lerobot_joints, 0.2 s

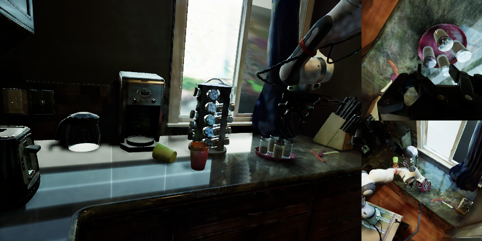R joints -15 16 -23 -117 0 147 27, 506 -408 181, 11 -24 -96, 89 45 0, 60. Camera 80 583 349, 77 -60 -19, -60 -80 7
{"j1.pos": -15.0, "j2.pos": 16.3, "j3.pos": -23.1, "j4.pos": -117.5, "j5.pos": -0.5, "j6.pos": 147.3, "j7.pos": 27.2, "grip.pos": 69}

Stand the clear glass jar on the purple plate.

{"done": true}
